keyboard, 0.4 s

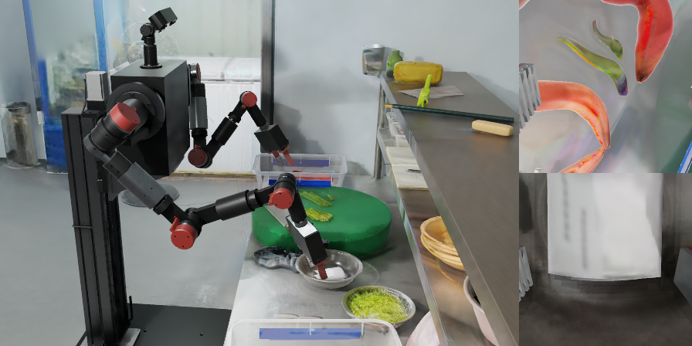R 165 832 1491, 32 94 12, 32 1 -95, 70. L 104 749 2171, 52 85 -6, 41 -32 -86, 70. Camera 875, 0 34 94, 100 0 0

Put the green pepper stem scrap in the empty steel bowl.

R> a22 r58 w3 k1 q2 j3 x11 L> d17 r37 s29 i2 e4 j3 x34
